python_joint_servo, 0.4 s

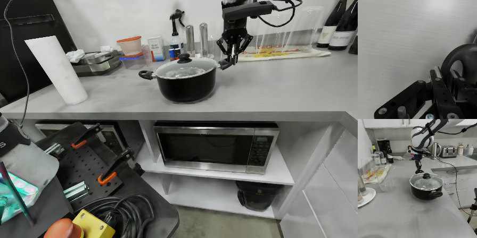R joints -7 40 -9 -86 4 126 -55, 687 -178 106, -2 -2 -100, -62 78 0, 13. Camera 113 -427 284, 56 59 -58, 65 -75 -13
arm.servo_j([-0.126, 0.697, -0.153, -1.498, 0.071, 2.191, -0.954])
arm.gripper.move(0.013)

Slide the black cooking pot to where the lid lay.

arm.servo_j([-0.178, 0.830, -0.130, -1.252, 0.097, 2.094, -1.016])
arm.gripper.move(0.000)
